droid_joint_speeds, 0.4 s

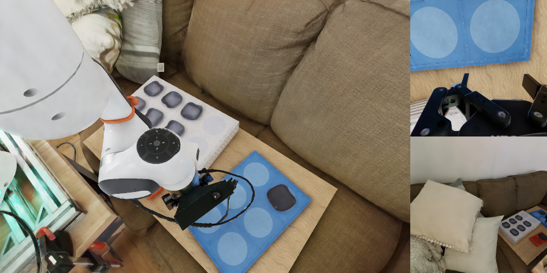R joints -47 57 0 -127 -9 185 -117, 322 -325 242, 1 0 -100, -98 20 -1, 87. Camera 278 -518 880, 30 42 -86, 70 -71 -11

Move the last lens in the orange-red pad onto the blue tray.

[0.26, 0.03, -0.05, -0.30, 0.06, 0.32, 0.07, 0.00]
